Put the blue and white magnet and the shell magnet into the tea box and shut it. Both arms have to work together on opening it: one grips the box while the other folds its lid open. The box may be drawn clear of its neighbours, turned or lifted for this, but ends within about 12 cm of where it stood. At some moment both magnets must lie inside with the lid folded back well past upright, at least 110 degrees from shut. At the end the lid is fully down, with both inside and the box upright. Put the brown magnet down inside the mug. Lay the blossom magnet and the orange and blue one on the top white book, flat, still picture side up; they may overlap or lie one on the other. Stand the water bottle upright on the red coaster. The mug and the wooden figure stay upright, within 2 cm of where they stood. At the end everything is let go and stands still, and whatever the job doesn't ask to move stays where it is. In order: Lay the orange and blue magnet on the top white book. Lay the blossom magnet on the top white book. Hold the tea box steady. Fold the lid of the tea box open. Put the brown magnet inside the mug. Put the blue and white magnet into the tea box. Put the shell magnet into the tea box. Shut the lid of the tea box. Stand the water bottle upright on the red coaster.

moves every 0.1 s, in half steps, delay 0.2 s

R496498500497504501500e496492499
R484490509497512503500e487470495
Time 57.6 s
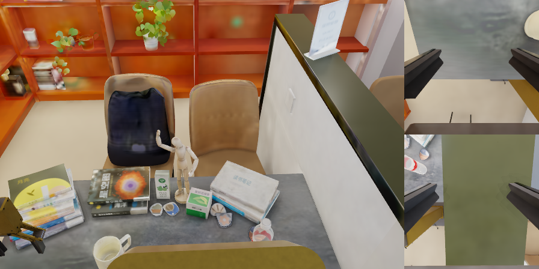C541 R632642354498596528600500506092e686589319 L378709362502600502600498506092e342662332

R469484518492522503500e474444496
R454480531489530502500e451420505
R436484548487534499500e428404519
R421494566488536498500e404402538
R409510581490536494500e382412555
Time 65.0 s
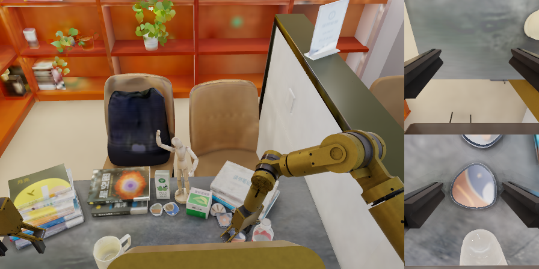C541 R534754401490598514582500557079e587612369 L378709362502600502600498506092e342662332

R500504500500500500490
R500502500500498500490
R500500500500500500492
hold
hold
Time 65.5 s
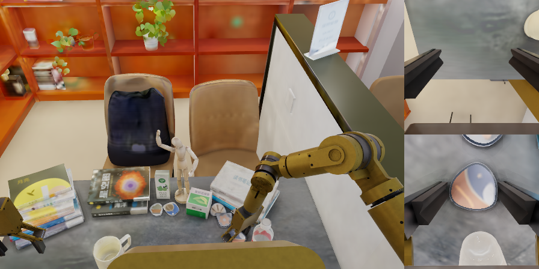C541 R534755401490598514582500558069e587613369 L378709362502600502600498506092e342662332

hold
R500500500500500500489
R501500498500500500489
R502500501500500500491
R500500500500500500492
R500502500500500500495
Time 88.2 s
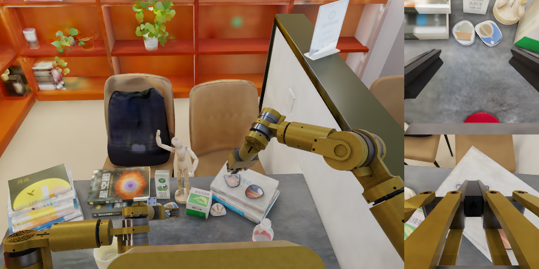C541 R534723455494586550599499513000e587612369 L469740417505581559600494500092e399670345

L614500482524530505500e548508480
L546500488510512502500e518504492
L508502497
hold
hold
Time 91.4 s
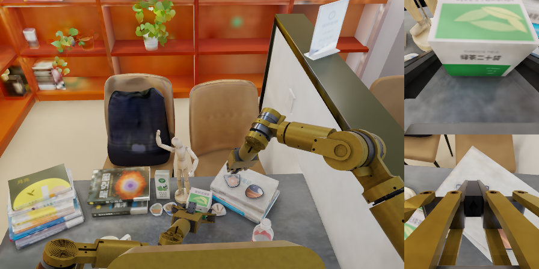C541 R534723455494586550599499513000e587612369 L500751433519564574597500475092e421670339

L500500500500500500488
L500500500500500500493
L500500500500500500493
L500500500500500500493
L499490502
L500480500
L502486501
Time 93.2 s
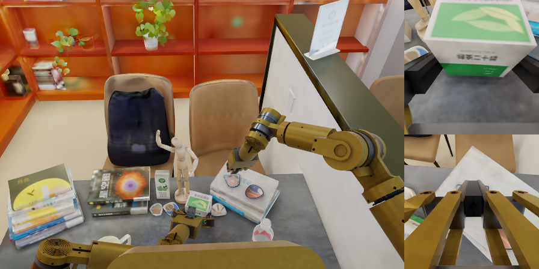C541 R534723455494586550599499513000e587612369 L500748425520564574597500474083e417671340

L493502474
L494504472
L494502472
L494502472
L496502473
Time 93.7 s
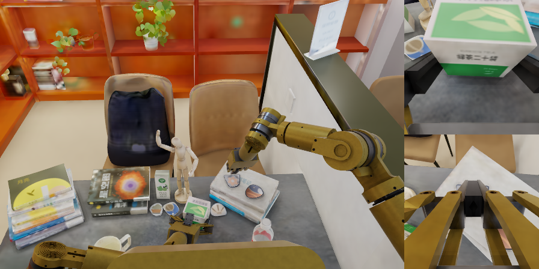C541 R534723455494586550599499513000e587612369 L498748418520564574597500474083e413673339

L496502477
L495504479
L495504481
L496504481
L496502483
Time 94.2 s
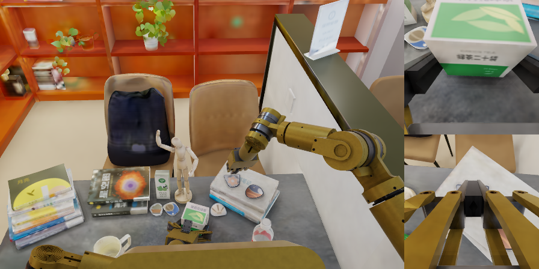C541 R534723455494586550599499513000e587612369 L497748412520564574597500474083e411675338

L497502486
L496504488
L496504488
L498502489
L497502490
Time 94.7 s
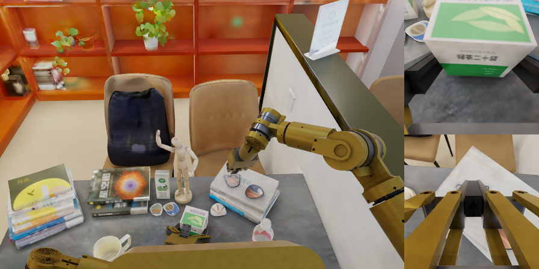C541 R534723455494586550599499513000e587612369 L496748409520564574597500474083e410677337

L497502490
L497502492
L498502493
L498502493
L498500493
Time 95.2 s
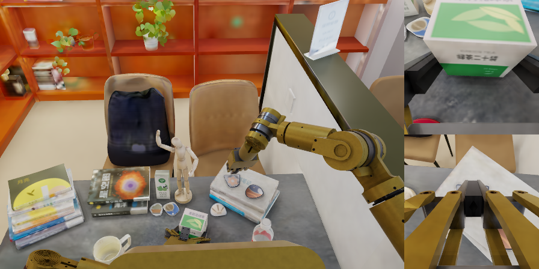C541 R534723455494586550599499513000e587612369 L495749406520564574597500474083e410678336

hold
L500504500
L500506500
L501504498
L498504499
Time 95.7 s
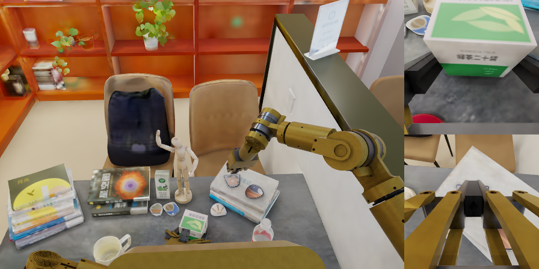C541 R534723455494586550599499513000e587612369 L495749405520564574597500474083e409678336

L498504499
L498506499
L501506498
L501506498
L498506499
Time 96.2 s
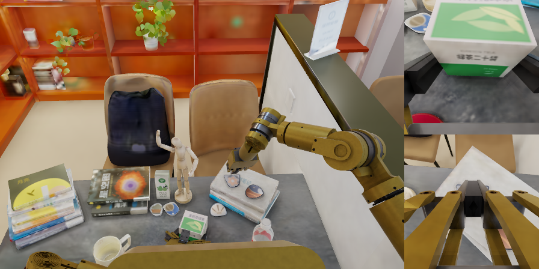C541 R534723455494586550599499513000e587612369 L495750405520564574597500474083e409678336

L498504499
hold
hold
hold
hold
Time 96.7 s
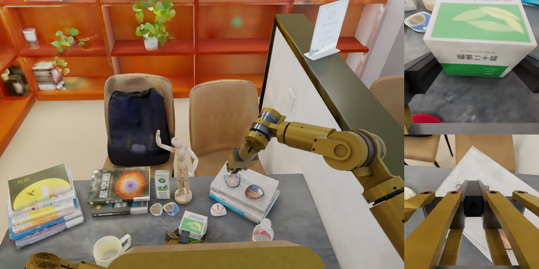C541 R534723455494586550599499513000e587611369 L495751405520564574597500474083e409679335

R498502499501498498500e500498500
R497504497504490495500e500494500
R492506493510480491500e501486498
R484508485514468486500e499482497
R471510474515458482500e498478495
R462510460515450482500e498476495
R448512439515442484500e498472495
R440516417512438485500e498470493
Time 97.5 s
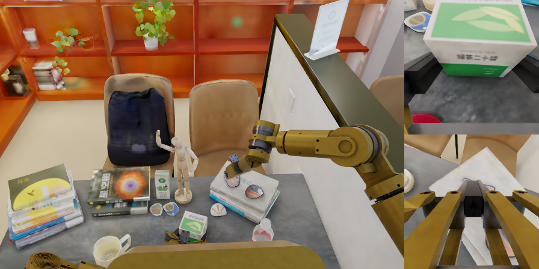C541 R530725451489582557591485539000e588608368 L495751405520564574597500474083e409679335

R438520395509434487500e498470493
R443522375504432489500e498470493
R454522364502436490500e498472493
R469522368499444491500e498476493
R479520376497450492500e498480493
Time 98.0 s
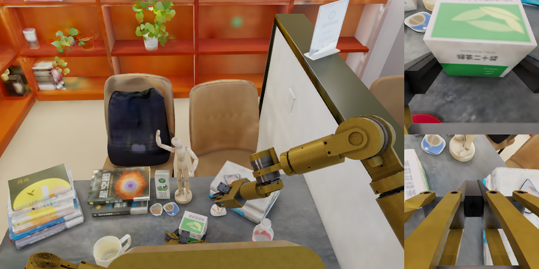C541 R513731421463579548545471584000e587600367 L495751405520564574597500474083e409679335

R492514405498464495500e500484496
R498508444499480497500e499490497
R500502478501492498500e499496497
hold
hold
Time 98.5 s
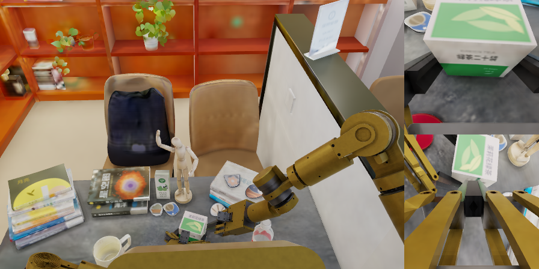C541 R510734399454582534519472594000e587597366 L495751405520564574597500474083e409679335

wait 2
R500510494497500501500
R499520487497502501500
R498526482497504501500
R499518487
R495510496
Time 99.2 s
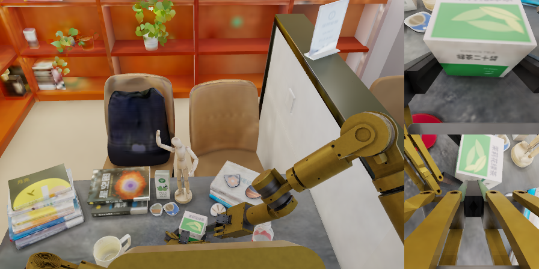C541 R509737397454582534519472594000e587599366 L495751405520564574597500474083e409679335

R490506503
R489504502
R491500501
R494498500
R496496500
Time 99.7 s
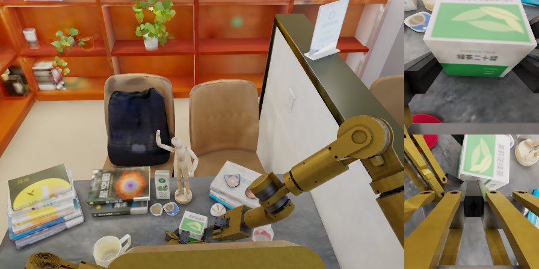C541 R507738397454582534520473594000e587602367 L495751405520564574597500474083e409679335

R497494501
R497492501
R497492501e506498502
R497490503e507498503
R497490501497506503500
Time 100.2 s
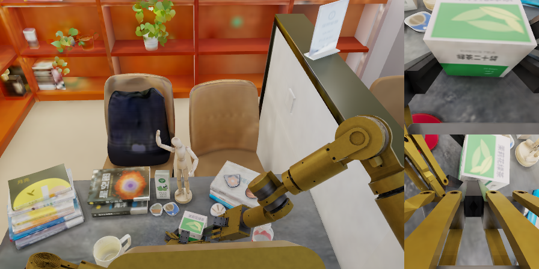C541 R507738397454582533520473594000e586600366 L495751405520564574597499475083e409679335

R497490501497508503500
R496486500491516507500
R495482502485524511500
R494484504487522510500
R496488505491520507500
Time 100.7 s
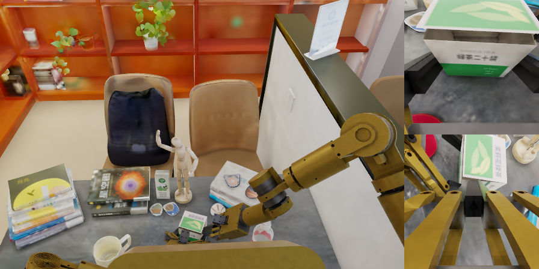C541 R507735397454583533530479593000e587600367 L495751405520564574597500475083e409679335

R497490503491518507500
R497488503491516507500
R498488506491516507500
R497486507491518507500
R497486507491518507500
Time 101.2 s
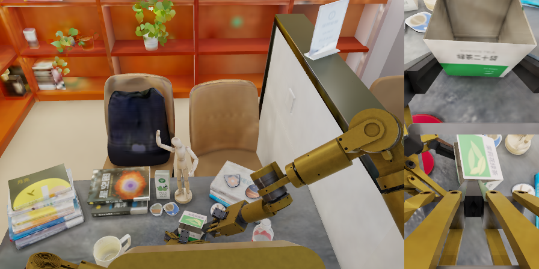C541 R506732398454582533549492587000e591599368 L495751405519564574597500475083e409679335

R497486507490516509500
R499484515488520508500
R500482522488524508500e500484494
R498484516493516508500e496484494
R502488518
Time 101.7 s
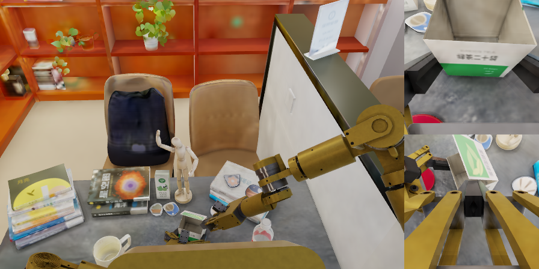C541 R505727401454582533565506576000e594598368 L495751405519564574597500475083e409679335

R505490526
R504492523
R502496522
R499496525
R500498522
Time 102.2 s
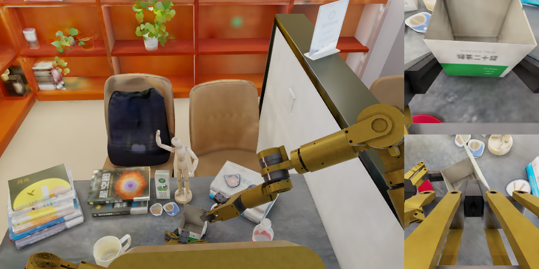C541 R505725406453582534566507575000e594597368 L495751405520564574597500475083e409679335

R501502520
R500504522
R501506520
R504506517
R505506510e500504500
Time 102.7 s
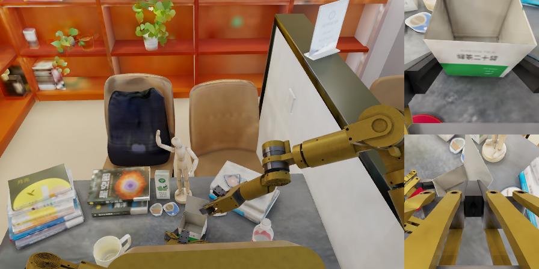C541 R505725411453582534566507575000e597600369 L495751405520564574597500475083e409679335

R503506508e496500499
R503506508
R500502506
R506494496
R509484487
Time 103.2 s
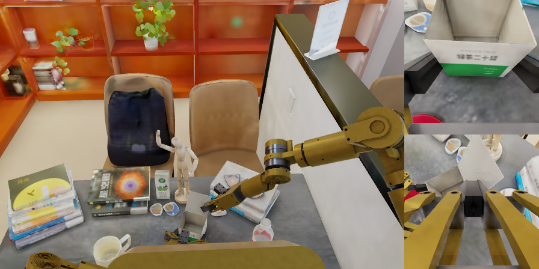C541 R505726414453582534566507574000e598601370 L495751405520564574597500474083e409679335

R510478485
R509476487
R505486491e489474489
R508486495501498498532e494474489
R516484491501498498532
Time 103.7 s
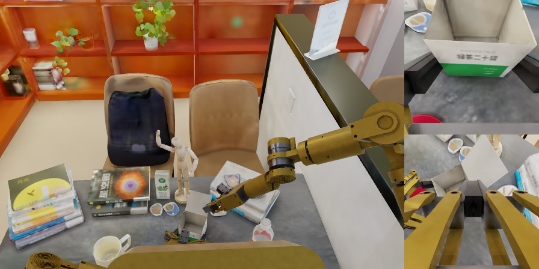C541 R508722411453582534567508574000e599595368 L495751405520564574597500474083e409679335

R518480492500500500525
R518480492500500500506
R515482495
R507490498
R502496501
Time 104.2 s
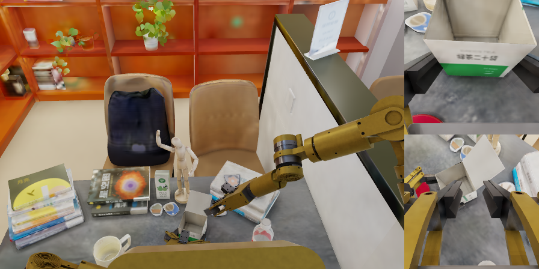C541 R511718408453582533566508575031e599590366 L495751405520564574597500474083e409679335

hold
hold
hold
hold
hold
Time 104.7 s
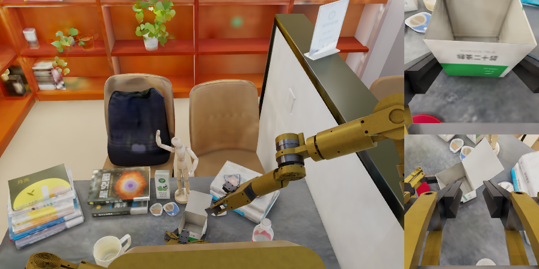C541 R512717408453582533566507575031e600589366 L495751405520564574597500474083e409679335

hold
L500500500500500500514
L500500500500500500509
L500500500500500500507
hold
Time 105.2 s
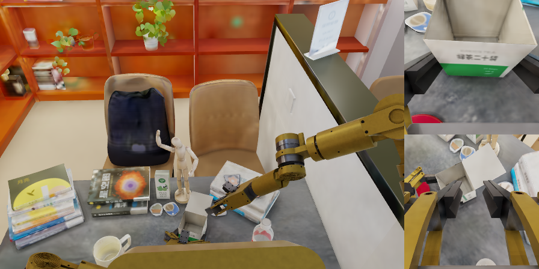C541 R512717408453582533566507575031e600589366 L495751405519564574597500475088e409679335

hold
hold
hold
L499492491
L496484483
L495482479
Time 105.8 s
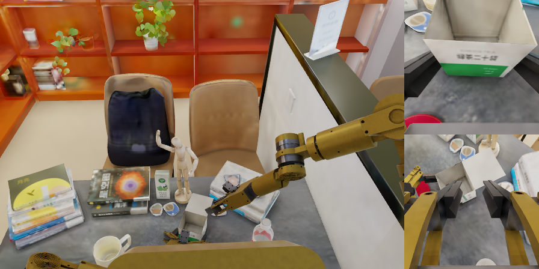C541 R512717408453582533566507575031e600589366 L495751405519564574597500475090e409679335

L495484479
L497488486
L497488486
L495484481
L495482479
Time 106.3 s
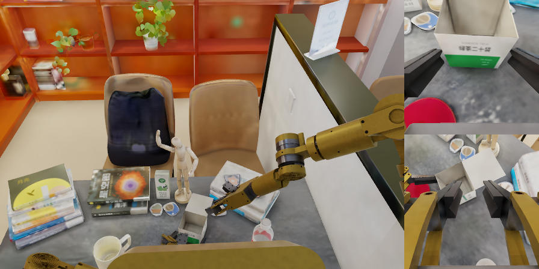C541 R512717408453582533566507575031e600589366 L494747400520564574597500475090e408679335

L495482479
L497488486
L500486494498500499485
L500480500500500500485
L502486501500500500489
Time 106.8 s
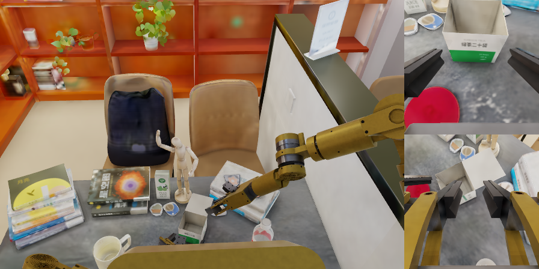C541 R512717408453582533566507575031e600589366 L493743395520564574597500475088e407680335

L500496500
hold
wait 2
L471490504503494503500e490504498
L403470507505482508500e470512495
L357458505506474511500e452518490
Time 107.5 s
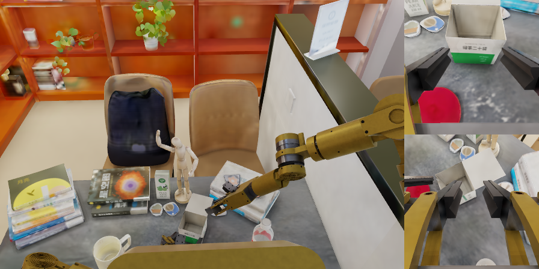C541 R512717408453582533566507575031e600589366 L491740395518564574597500476073e406679336

L378468500505476508500e461516491
L447490499501490503500e482506495
L492500499
hold
hold
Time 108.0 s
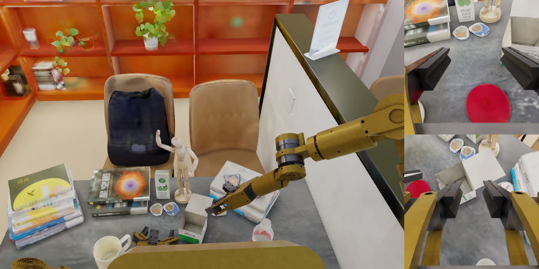C541 R512717408453582533566507575031e600589366 L468733397502562579599508491073e400682335

hold
L497502507499498502500e503498503
L489510528493496506500e507490509
L482518551488492508500e512482518
L475520570484488507500e518472524
L475520576481484505500e521466528
L476520574476482501500e527460530
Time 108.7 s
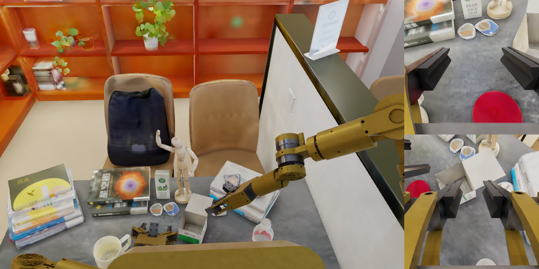C541 R512717408453582533566507575031e600589366 L464737404496567574599512495073e401679337

L484520564471484493500e525458529
L492516553471484487500e521460528
L502512539472484483500e523460524
L513506528477486482500e523464519
L516500519482490485500e518472514
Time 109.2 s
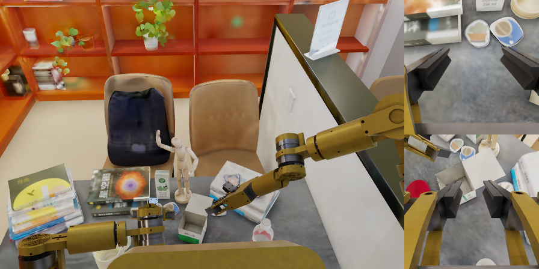C541 R512717408453582533566507575031e600589366 L459744420490585553600508505073e406670344

L513496509491494490500e510484508
L505496504e503494503
hold
hold
hold
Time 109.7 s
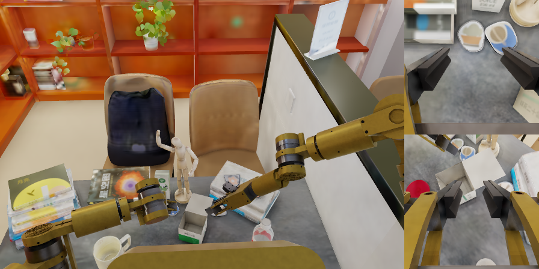C541 R512717408453582533566507575031e600589366 L462745423495590542599500511073e410665346

hold
L500500500500500500460
L500500500500500500460
L500500500500500500460
L500500500500500500460
L500500500500500500474
L500500500500500500491
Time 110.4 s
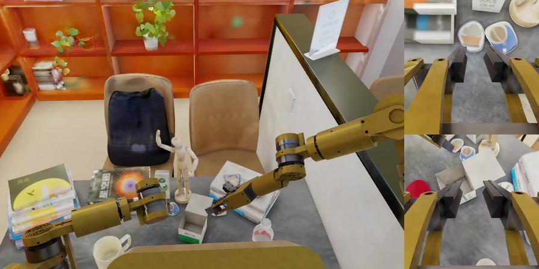C541 R512717408453582533566507575031e600589366 L462745423495590542599500511017e410665347

hold
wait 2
L498504512
L496510522
L494510526
L494510526
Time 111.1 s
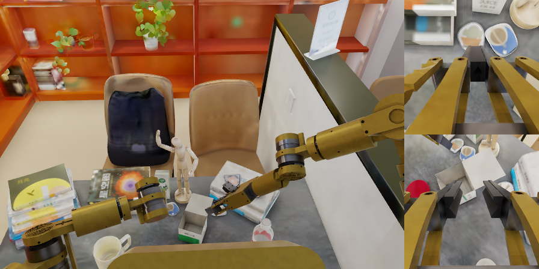C541 R512717408453582533566507575031e600589366 L462746425495590542599500511000e410664347

L495508524
L495508524
L494508526
L495506519
L497510507
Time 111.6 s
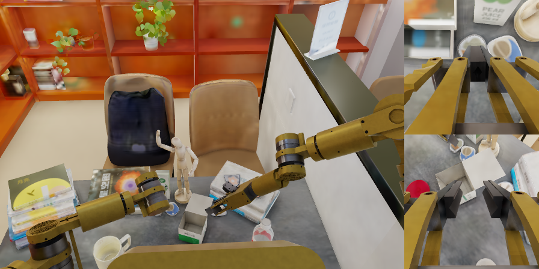C541 R512717408453582533566507575031e600589366 L460749432495591542599500511000e413662347

L499514502
L500514500
L501510498
L501508498
L501508498e496494505
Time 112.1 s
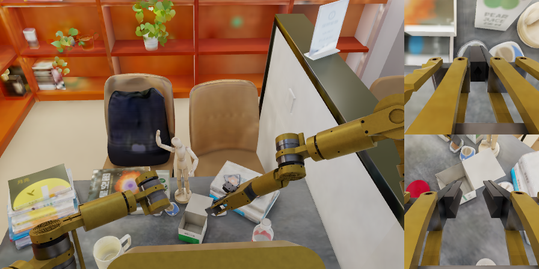C541 R512717408453582533566507575031e600589366 L460751434495590543599500512000e415661347

L503506486e488498504
L502502477
L505504470
L508504469
L507506471
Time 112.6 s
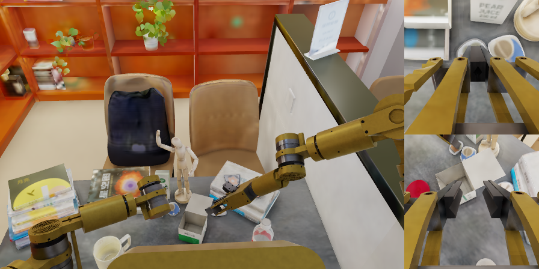C541 R512717408453582533566507575031e600589366 L462751430495590543599500511000e413662347

L507506471
L503504480
L503504480
L506504474
L508504473
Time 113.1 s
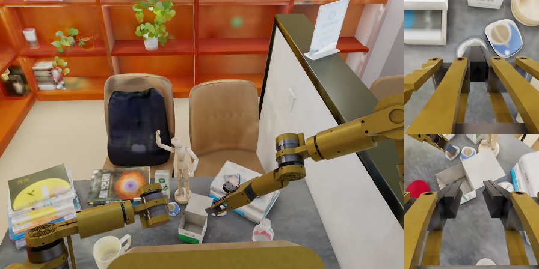C541 R512717408453582533566507575031e600589366 L463751425496590543599500511000e411664346

L506504474
L505504476
L504506478
L505504481
L505504481
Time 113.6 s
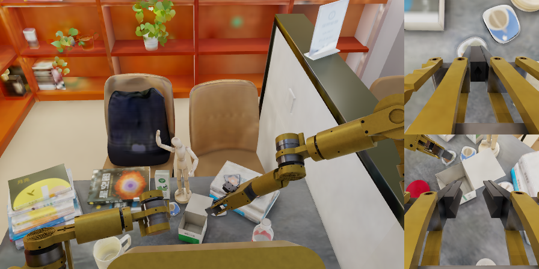C541 R512717408453582533566507575031e600589366 L465751419496590543599499511000e410667345

L502504488
L500492494
L500480496
L500486500
L499482502500500500540
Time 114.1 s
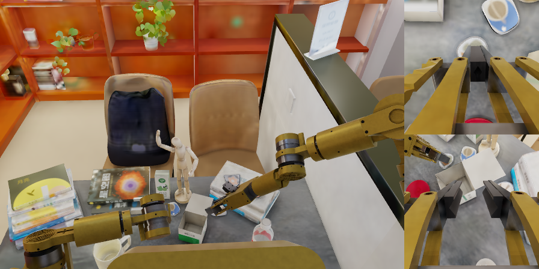C541 R512717408453582533566507575031e600589366 L466750415495590542599500511000e410667345

L500476500500500500540
L501476503500502500540
L499488502500502500538
L499496502501500498524
L500500500500500500512
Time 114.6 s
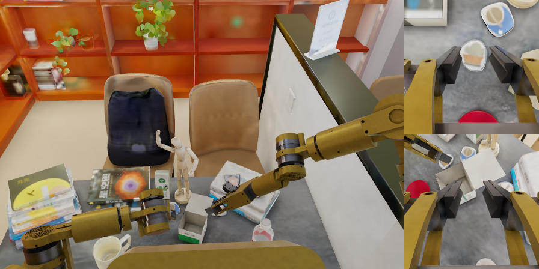C541 R512717408453582533566507575031e600589366 L466746415496591542599500510048e409666346

hold
hold
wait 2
L499510504492496499500
L495520507486494497500
L496516509488492498500
